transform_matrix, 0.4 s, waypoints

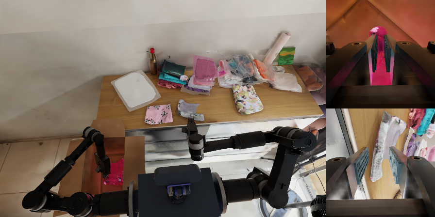R 417 -142 372, 79 -10 -60, 59 -8 80, 31. L 192 423 142, -37 14 -92, 67 72 -17, 9. Camera -86 49 1345, 54 -3 -84, -9 -100 -2
right matrix: 0.130 0.593 0.794 0.417 0.991 -0.080 -0.103 -0.142 0.003 0.801 -0.599 0.372; gripper: 0.031
left matrix: -0.638 0.674 -0.372 0.192 0.680 0.720 0.138 0.423 0.361 -0.165 -0.918 0.142; gripper: 0.009

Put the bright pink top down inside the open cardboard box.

right gripper: 0.034
left matrix: -0.631 0.678 -0.377 0.190 0.677 0.718 0.159 0.426 0.379 -0.155 -0.913 0.139; gripper: 0.000
